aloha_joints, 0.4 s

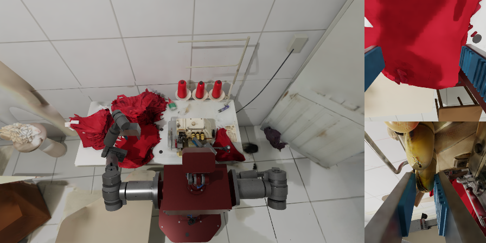R joints 121 -70 -9 101 -68 -59 30, 350 -27 180, 82 58 -1, -17 22 -96, 17. L joints -130 -71 116 -117 -51 137 -50, 370 372 192, 1 -4 -100, -4 -100 4, 74. Camera -148 48 1330, 49 0 -87, -1 -100 -1
[-2.275, -1.246, 2.016, -2.035, -0.888, 2.385, -0.865, 1.00, 2.114, -1.223, -0.163, 1.769, -1.193, -1.024, 0.516, 0.23]

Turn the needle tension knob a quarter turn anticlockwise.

[-2.275, -1.246, 2.016, -2.035, -0.888, 2.385, -0.865, 1.00, 2.237, -1.279, -0.089, 2.084, -0.514, -1.195, -0.385, 0.19]
